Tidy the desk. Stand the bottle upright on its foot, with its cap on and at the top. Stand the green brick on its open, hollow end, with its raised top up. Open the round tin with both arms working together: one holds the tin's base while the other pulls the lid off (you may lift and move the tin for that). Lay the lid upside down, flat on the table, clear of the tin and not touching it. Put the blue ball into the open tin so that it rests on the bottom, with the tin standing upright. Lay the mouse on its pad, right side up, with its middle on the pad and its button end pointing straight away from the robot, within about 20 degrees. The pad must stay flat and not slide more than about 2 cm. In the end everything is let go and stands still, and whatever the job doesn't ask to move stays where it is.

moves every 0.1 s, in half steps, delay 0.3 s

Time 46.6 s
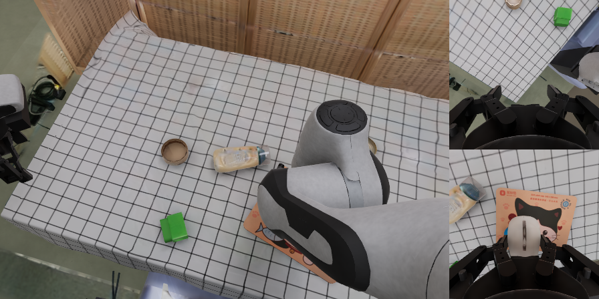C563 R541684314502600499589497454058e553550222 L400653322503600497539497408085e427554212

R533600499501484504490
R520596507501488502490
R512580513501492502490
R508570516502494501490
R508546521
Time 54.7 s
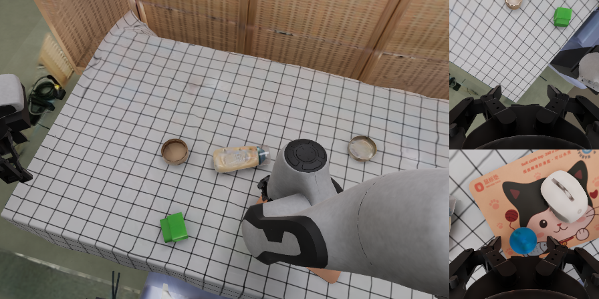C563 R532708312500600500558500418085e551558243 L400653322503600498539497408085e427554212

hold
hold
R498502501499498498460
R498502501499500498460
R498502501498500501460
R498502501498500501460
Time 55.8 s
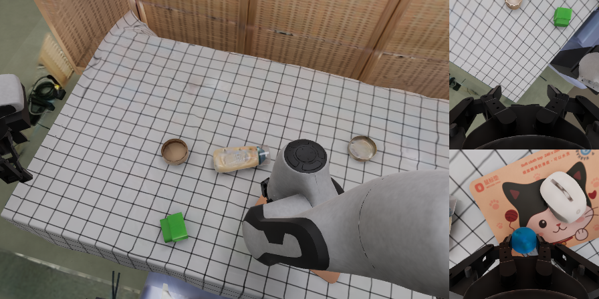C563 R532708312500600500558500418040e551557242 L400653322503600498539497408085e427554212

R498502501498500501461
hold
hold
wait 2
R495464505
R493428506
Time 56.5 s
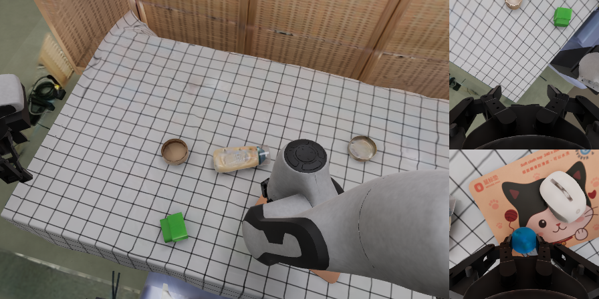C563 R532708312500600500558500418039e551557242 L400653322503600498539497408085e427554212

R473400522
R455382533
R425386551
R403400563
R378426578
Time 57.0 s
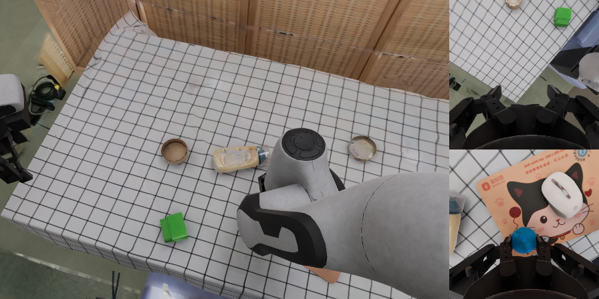C563 R529701313499600498558499418039e550556239 L400653322503600498539497408085e427554212

R360448589
R351474600
R349496611
R353520618
R354534622501504496490
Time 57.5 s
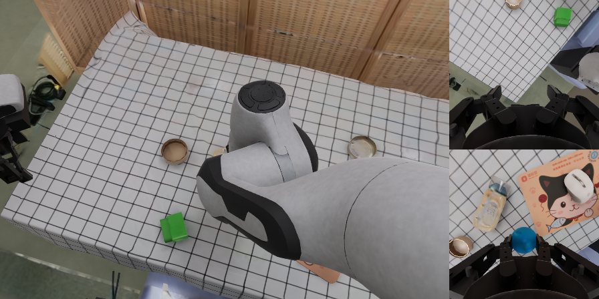C563 R508683325499600500559501419039e547555236 L400653322503600498539497408085e427554212

R362548620501504496490
R370556617500504494490
R391560605502504493490
R410562596504504493490
R436562579504504493490
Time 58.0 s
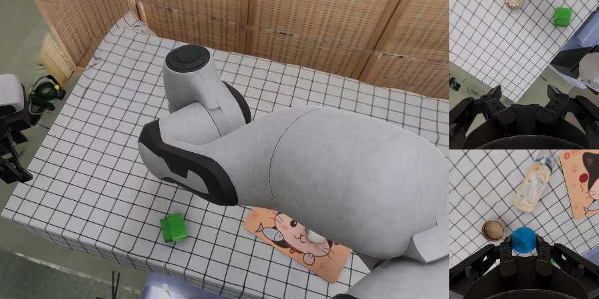C563 R479684341497600499559500419039e538566252 L400653322503600498539497408085e427554212

R455560566506504492490
R478554549506504492490
R492550539507502494490
R502544531507502494490
R505538528509502494490
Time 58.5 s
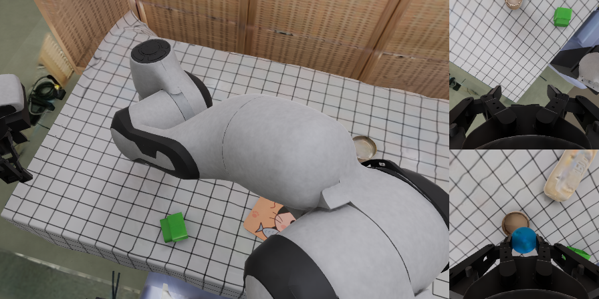C563 R464695351497600497559499419039e530582265 L400653322503600498539497408085e427554212

R503534526509502494490
R501534527511502495490
R498534525511502495490
R499534527511502495490
R499526527511502495490
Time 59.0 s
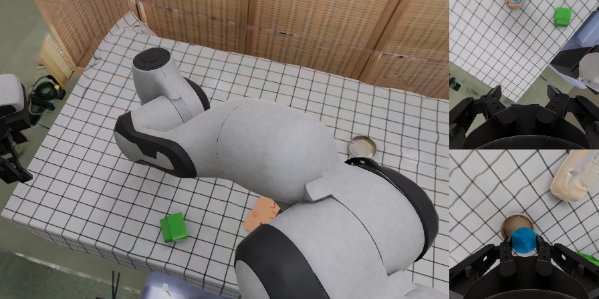C563 R463702352498600495558497419039e528587268 L400653322503600498539497408085e427554212

R499518527512502497490
R499510527512502497490
R499506527514502496490
R499504527514502496490
R500504525512502497490
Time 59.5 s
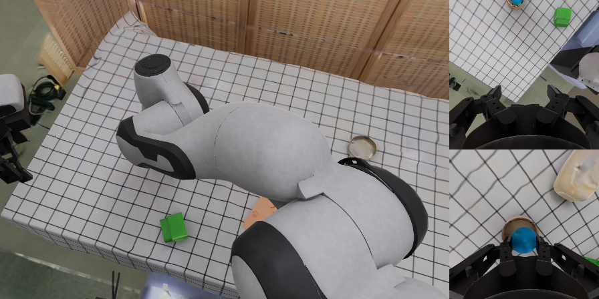C563 R463707352499600494558496419039e527590270 L400653322503600498539497408085e427554212

R499504519510500497490
R499504513506500498490
R500502508
hold
hold
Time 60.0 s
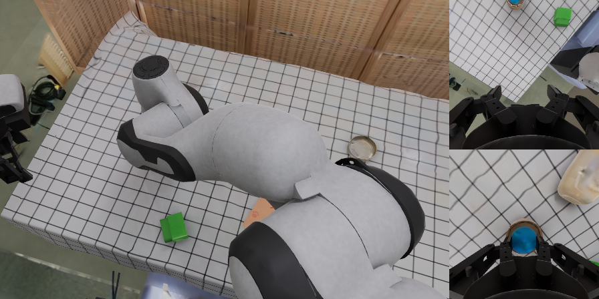C563 R463707355500600499558499418039e526590270 L400653322503600498539497408085e427554212

hold
hold
hold
hold
R499500498500500500540
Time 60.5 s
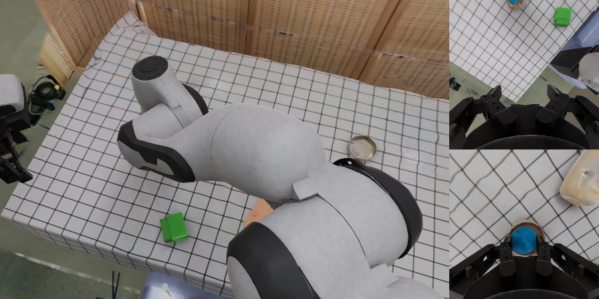C563 R463707356500600500558500418039e526591270 L400653322503600498539497408085e427554212

R499498498500500500540 L499500498
R499498498500500500540 L499498498
R499496498500500500537
R499472498500500500528
R499446498500500500518 L500500500
R515420488500504500509
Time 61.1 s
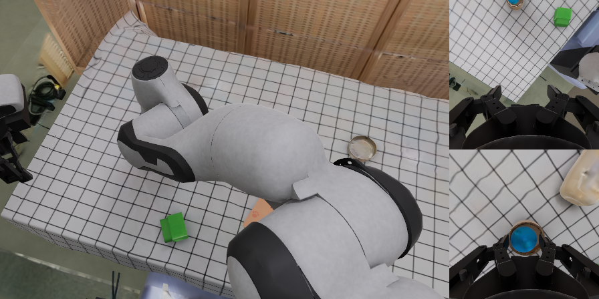C563 R463707356500600500558500418062e526591270 L400653322503600497539497408085e427554212

R533398475498506499500
R569392448495514497500
R600394426493520498500
R638408397491528498500
R666420377492532500500
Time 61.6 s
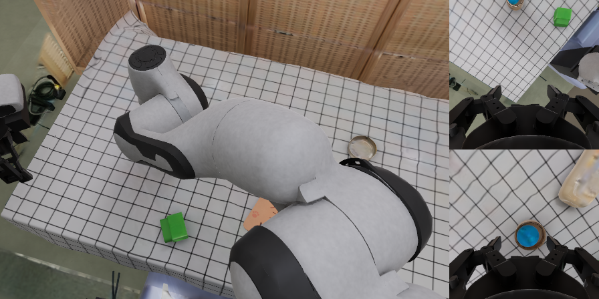C563 R464698358499600503557503418085e528586267 L400653322503600498539497408085e427554212

R681428363492536500500 L553520513498504509500
R688432359494538502500 L607540527496508518500
R687434357499538502500 L654556542497510526500
R683434356501540502500 L678568554499510529500
R681436357501540502500 L681574559499508529500
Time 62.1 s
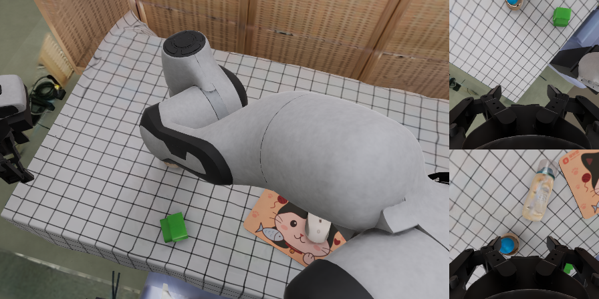C563 R487683348501600501542500409085e538568254 L403653322501600497538496408085e427553213

R677436358501540502500 L678576560497508528500
R676436360501540504500 L674576563497508528500
R672438361503540503500 L673574568497508528500
R670440362501538504500 L677574575497508528500
R665442359501536504500 L679574581495508528500
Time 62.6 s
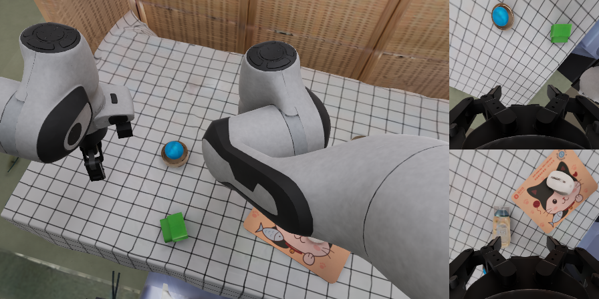C563 R520672331502600500519499402085e549553231 L435664327483598495529500404085e431550224

R657444361499536504500 L681576582495508528500
R650446365499534504500 L681580582493508529500
R640448372499532504500 L678580579492506531500
R633452378499528504500 L676578577492506531500
R624458384499526502500 L671578575491506529500
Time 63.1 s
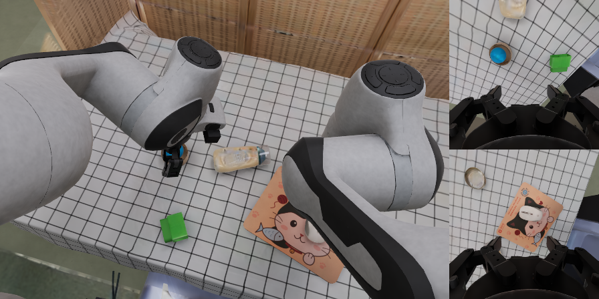C563 R553661314503600501493502400085e554548205 L467675335467594495521503402085e442549249

R619462388499524502500 L667576574493504529500
R576478413499514502500 L658574572495504528500
R537492436499506502500 L651572569495504528500
R505504455 L608558556497502521500
R490510463494496502500 L566544545502498514500
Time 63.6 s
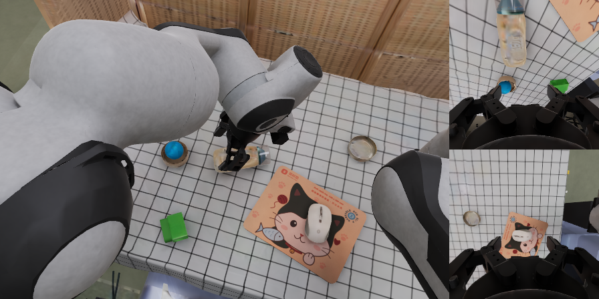C563 R579651298502600502473503404085e554550186 L498685343452588493514500401085e459560276

R489512468494496502500 L530530534503496510500
R490510470494496502500 L508516529504496507500
R491508473 L502508524505496505500
R495502481 L503508520505498505500
R497500488 L504510514
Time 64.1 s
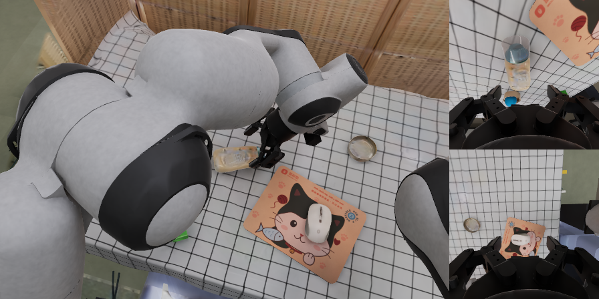C563 R583650294501600502470502405085e553551182 L513692349445583491512497401085e472574289

R501498496 L502512506
L502510501
L502506499
hold
L501496498
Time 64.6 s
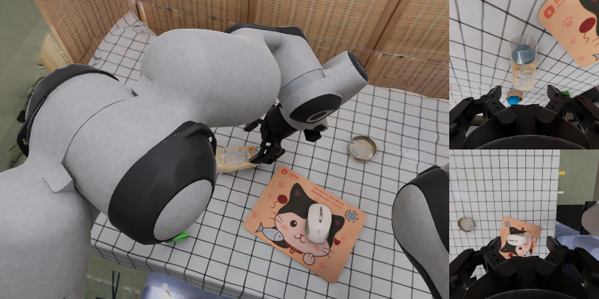C563 R582650291501600501472501404085e553552179 L513693351444582492513499401085e473575290

L499494498
L498494499
L498496499
L496496499
L498496499
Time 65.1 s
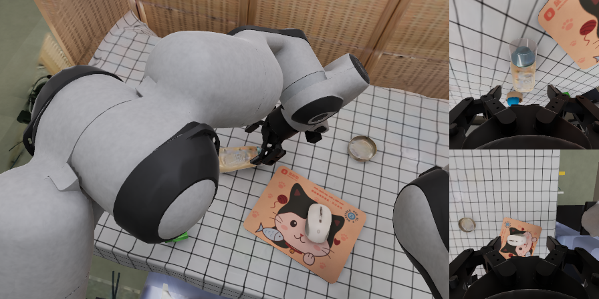C563 R582650291501600501472501404085e552552179 L514694351443582492513500401085e474576290

L498496499
L499496498
L499496498
R499498504 L499498496
R499498504 L497498497
R499496504 L497500497
R499496504 L497500497
R501498504 L497502497
L497502497
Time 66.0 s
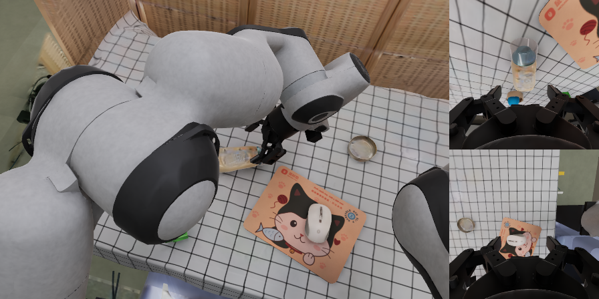C563 R582651291501600500472501404085e553552180 L514693352443582493513500401085e474576290

L497502497
hold
hold
hold
hold
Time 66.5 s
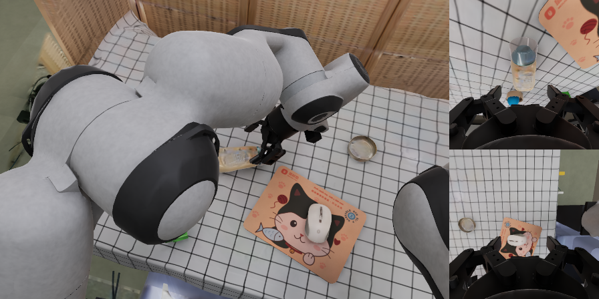C563 R582650291501600500472501404085e553552180 L514693351443582492513500401085e474576290

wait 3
L489524499
L479546497
L470564498
L468572498
L471574499
L474572503
L481566505
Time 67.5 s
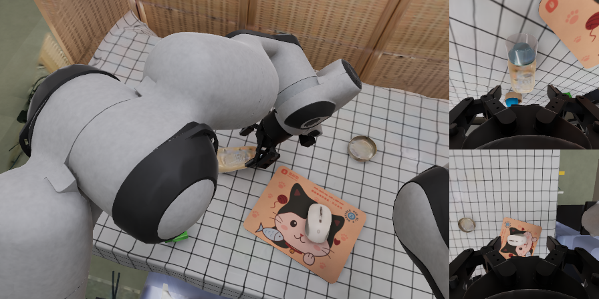C563 R582651291501600500471501404085e553551180 L510697350443581492513499401085e473576290

L483558507
L494542508
L500530508
L505520511
L507516511
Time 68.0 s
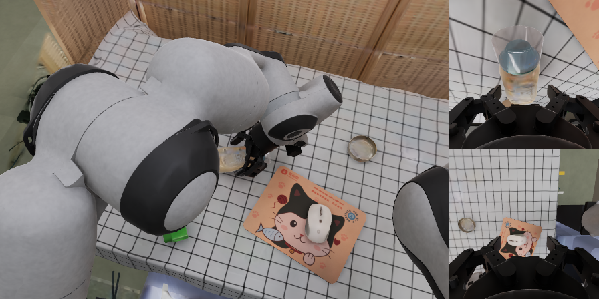C563 R582651291501600500471501404085e553551180 L504707349442581491512498401085e473578292

L507516511
L507516511
L506514509
L505512505
L505508503
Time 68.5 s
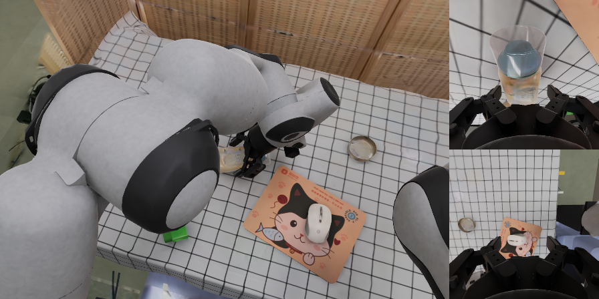C563 R582651291501600500472501404085e553551180 L504709349443582492512499401085e473578293

L505502503
L505498505
L505498505
L505498503
hold
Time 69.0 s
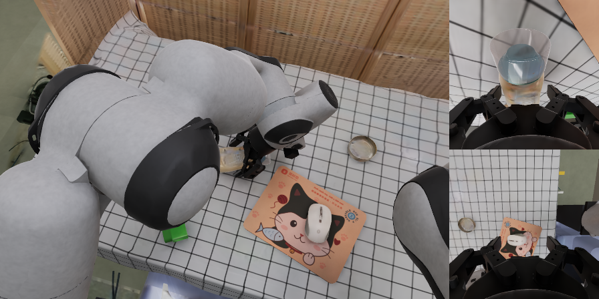C563 R582651291501600500472501404085e553551180 L504711349443582492513500401085e473579294

hold
hold
hold
hold
L498496499
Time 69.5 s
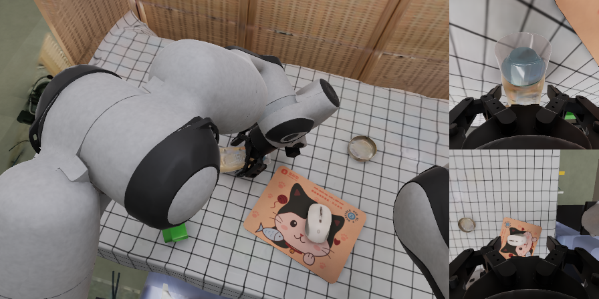C563 R582651291501600500472501404085e553551180 L505711350444582493513500401085e473579294

L498496499
L498496499
L498496499
L498496499
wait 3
L500498500500500500460
L500498500500500500460
L500498500500500500460
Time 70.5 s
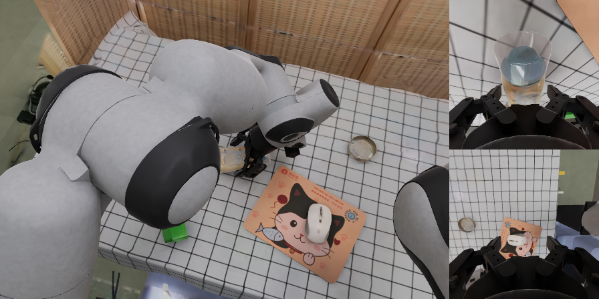C563 R582651291501600501472501404085e553551180 L505711350443582492513500401085e474580294

L500500500500500500460
L500500500500500500460
L499500498500500500460
L499500498500500500460
L499500498500500500460
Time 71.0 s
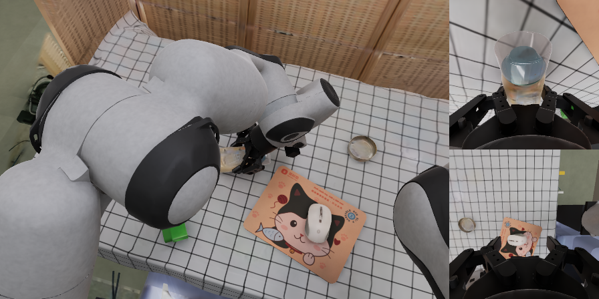C563 R582650291501600501472501404085e553551180 L505710350443582492513500401058e474580294

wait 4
L499470498492504494490
L499442498485508490490
L501428498465518478490
L499420496450526468490
L498430499436536453490
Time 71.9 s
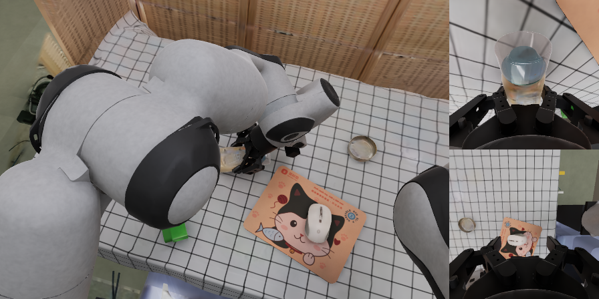C563 R582650291501600501472501404085e553551180 L505710350443582492512499401058e473579294

L498446501427542443490
L500462500424548433490
L504470499425550427490
L510476499431552419490
L516480500433552412490
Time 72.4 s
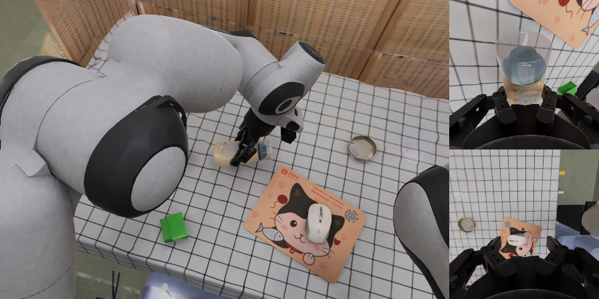C563 R582650291501600501472501404085e553551180 L505700349459587472489465407058e464575295

L521482503442550406490
L522482505447548400490
L522482506454544396490
L521480509457540393490
L522490511465532402490
